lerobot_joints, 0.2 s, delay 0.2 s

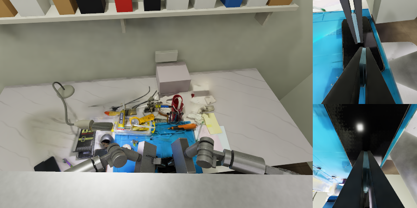R joints 118 -88 13 78 39 -64 -30, 256 -78 40, -6 38 -92, -99 -16 0, 0. L joints -88 -100 147 -75 -27 49 51, 246 -29 39, -6 -70 -71, -100 7 1, 0. Torso joints 69. Base. Camera 78 1 830, 57 0 -82, 1 -100 1
{"right_j1.pos": 118.1, "right_j2.pos": -87.6, "right_j3.pos": 12.9, "right_j4.pos": 78.1, "right_j5.pos": 39.2, "right_j6.pos": -63.5, "right_j7.pos": -30.3, "right_grip.pos": 0, "left_j1.pos": -88.1, "left_j2.pos": -100.0, "left_j3.pos": 146.6, "left_j4.pos": -74.7, "left_j5.pos": -26.7, "left_j6.pos": 48.9, "left_j7.pos": 51.3, "left_grip.pos": 0, "t1.pos": 68.8, "forward.pos": 0.0, "left.pos": 0.0, "turn_left.pos": 0.0}

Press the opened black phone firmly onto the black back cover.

{"right_j1.pos": 118.1, "right_j2.pos": -87.6, "right_j3.pos": 12.9, "right_j4.pos": 78.1, "right_j5.pos": 39.2, "right_j6.pos": -63.5, "right_j7.pos": -30.3, "right_grip.pos": 0, "left_j1.pos": -88.1, "left_j2.pos": -100.0, "left_j3.pos": 146.5, "left_j4.pos": -73.4, "left_j5.pos": -27.2, "left_j6.pos": 48.2, "left_j7.pos": 52.0, "left_grip.pos": 0, "t1.pos": 68.8, "forward.pos": 0.0, "left.pos": 0.0, "turn_left.pos": 0.0}
